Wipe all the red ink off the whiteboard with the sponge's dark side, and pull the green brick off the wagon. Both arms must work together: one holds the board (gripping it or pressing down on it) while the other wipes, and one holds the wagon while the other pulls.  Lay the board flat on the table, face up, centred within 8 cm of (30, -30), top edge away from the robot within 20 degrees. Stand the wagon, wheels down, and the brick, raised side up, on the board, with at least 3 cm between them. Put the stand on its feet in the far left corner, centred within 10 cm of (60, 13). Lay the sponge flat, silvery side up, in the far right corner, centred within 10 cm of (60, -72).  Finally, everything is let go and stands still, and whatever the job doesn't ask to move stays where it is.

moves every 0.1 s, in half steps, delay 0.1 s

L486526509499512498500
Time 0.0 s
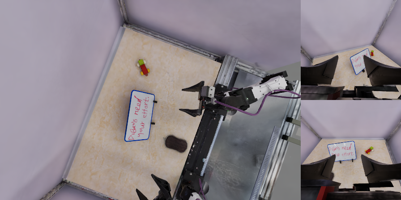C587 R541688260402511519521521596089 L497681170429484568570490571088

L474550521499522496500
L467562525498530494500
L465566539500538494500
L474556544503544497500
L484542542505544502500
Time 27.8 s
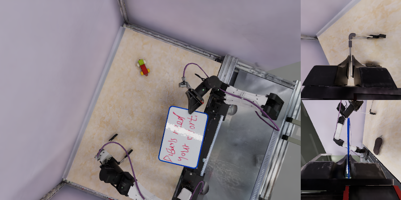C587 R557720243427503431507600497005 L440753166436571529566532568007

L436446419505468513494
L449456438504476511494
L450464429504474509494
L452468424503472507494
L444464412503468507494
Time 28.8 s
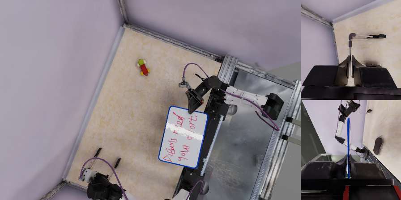C587 R557720243427503431507600497005 L426751143428569509543533584007

L471466451502482510494
L478472459502486510494
L482476470502490510494
L485478482502494510494
L484482487502494510494
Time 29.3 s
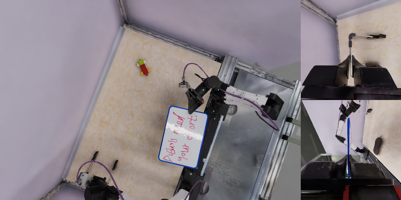C587 R557720243427503431507600497005 L424753138428570504537533587007

L484486487502494510494
L486492486502496510494
L488496485504496509494
L491496486503496507494
L493496488502496506494
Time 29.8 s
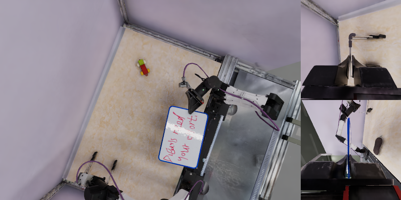C587 R557720243427503431507600497005 L422753137427568503535535587007

L495494487502496506494
L495494487502496506494
L496494489504498505494
L496494489
L498496488
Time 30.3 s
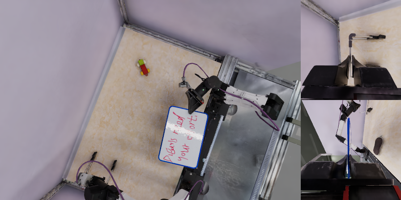C587 R557720243427503431507600497005 L422753137426567502534535587007

L500494489
L504496494
L507496497
L509496501
L510496503
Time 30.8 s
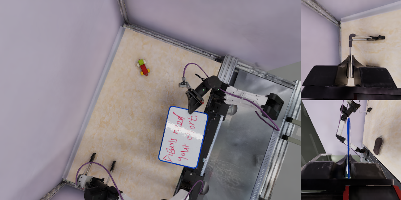C587 R557720243427503431507600497005 L421753136424565502532535588007

L510496503
L508496504
L508496504
L506496504
L505496502
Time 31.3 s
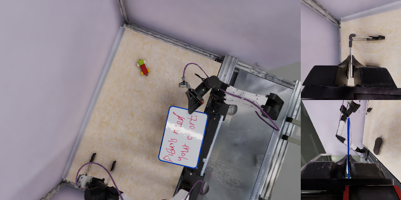C587 R557720243427503431507600497005 L421753136424565502532534588007

L503496503
L501496502
hold
L497496499
L498496501
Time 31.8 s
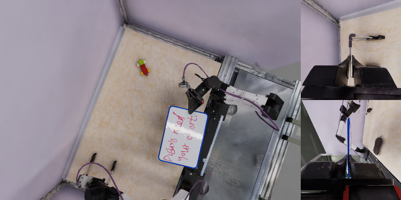C587 R557720243427503431507600497005 L422753136425566503533534588007

L497496499
L497496499
L497496499
L497496499
L498496501
R473500512500506500496 L497500499
R444500527500514500496 L497504499
R430498535500518500496 L497508499
R417500542501522502496 L497512499
R417496540505524507496 L497516499
R425486534507520512496 L497518499
R422484536507522512496 L497518499
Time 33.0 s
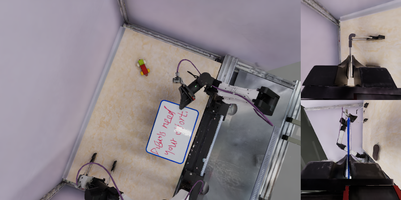C587 R543722249421506439512599494005 L422753136425566503533534588007

R420486538506522511496 L498518501
R423486535506522511496 L497518499
R420486538506522511496 L497518499498500501524
R418486539506524511496 L497518499498498501524
R424484537506522511496 L497516499497498499522
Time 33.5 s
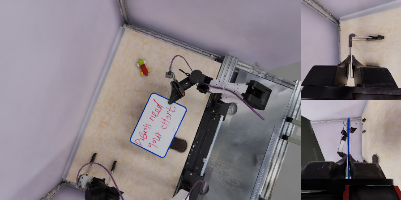C587 R529722257414507450512599493005 L422754136425566503533534588018

R449484523505516513496 L491504499499498503532
R474482512505510513496 L487498499500498504531
R492482501505504513496 L489498500500500504522
R498480494505500513496 L489500500
R500480494504498511496 L494502500
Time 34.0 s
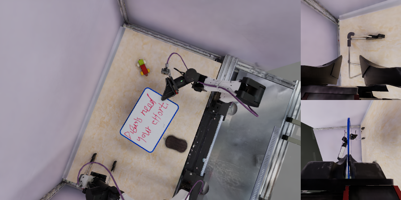C587 R521723262410508457511599493005 L422755136425566503533534588060

R500482494504498511496 L496502500
R500484496504498509496
R500488496503500507496 L521474499
R499492498 L542454497
L556442496
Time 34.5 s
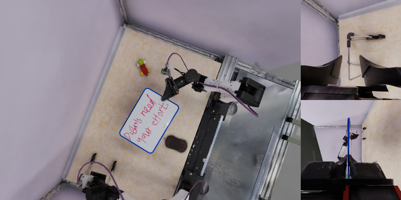C587 R521720261410504457507600495005 L422756136425567503533534588060

L576424491500498500514
L584410490501498502514
L588422489502500499511
L598446483502500493515
L604468476504500488515
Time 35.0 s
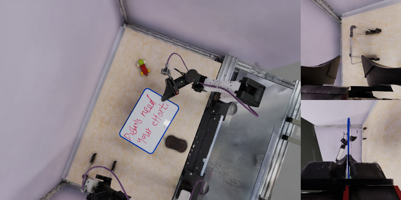C587 R521720260410503457506600496005 L433745133424565502532534588075

L611484471504500483511
L592490476505500485500
L590488477508502486500
L594490478508502486500
L611494476508502482500
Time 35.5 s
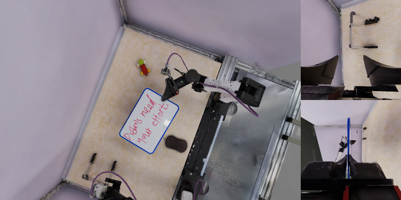C587 R521720260410503457506600496005 L447741129428569502533532589088

L596492483509502484500
L596492488509504484500
L601500490511504483500
L617510488509504479500
L603506491508504482500
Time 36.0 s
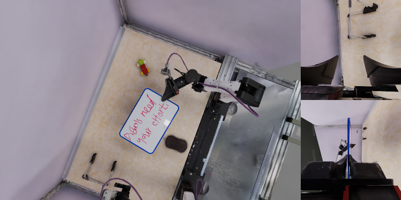C587 R521720260410504457506600496005 L462740125432573505535527590088

L602502498508504482500
L605508501509504479500
L620518502511504477500
L605518501509502478500
L605516508511502479500
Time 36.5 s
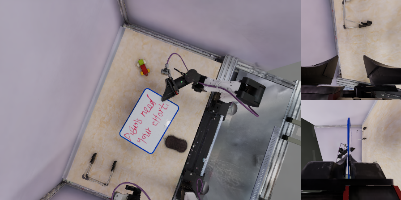C587 R521720260410504457507600495005 L478739123437577507537522590088

L606520514511502477500
L622528518512502474500
L607524518511502477500
L605524523511502477500
L606528533512502474500
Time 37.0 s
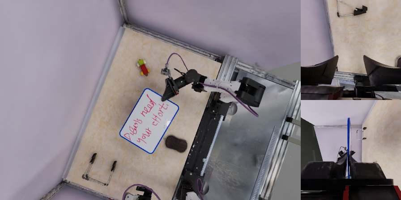C587 R521720260410504457507600495005 L492739123442581510538516591088

L617536539513502472500
L604532534512502474500
L603532536510500475500
L600534539510500475500
L610542549511500472500
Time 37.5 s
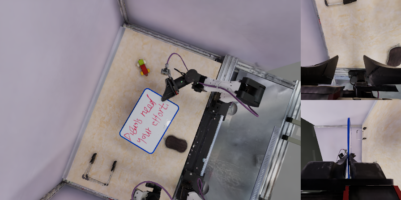C587 R521720260410504457507600495005 L506742129448584515541509591088

L595536533508498476500
L591536532505494474500
L589538537504492475500
L597544547503494473500
L585540532502492476500
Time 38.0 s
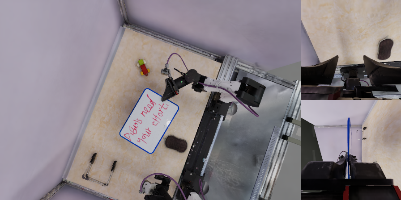C587 R521720260410504457507600495005 L520746140457588522545500589088

L577538529502490478500
L574540532500488478500
L581544545500490478500
L566538535500492483500
L556538537500486483500
